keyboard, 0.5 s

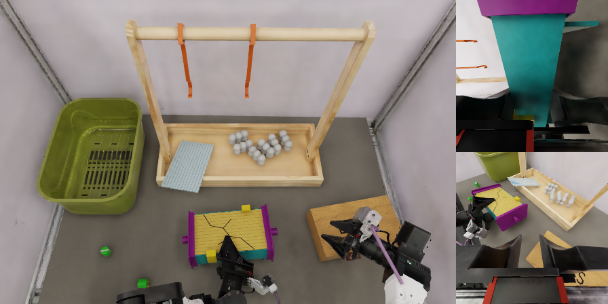R 281 850 256, -74 26 62, 64 1 77, 42. L 14 964 243, 27 14 95, 6 98 -17, 64. Camera 1050, 1 86 50, 100 -1 0

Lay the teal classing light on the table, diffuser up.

L> d1 f7 s5 z24
